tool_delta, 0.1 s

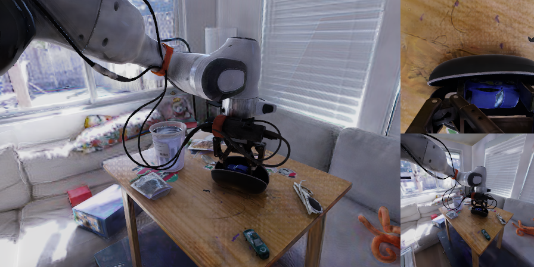R 95 364 595, 0 100 0, -89 0 46, 68. Camera 415, -1 38 92, 100 2 0

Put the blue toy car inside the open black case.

R500500534500500501460
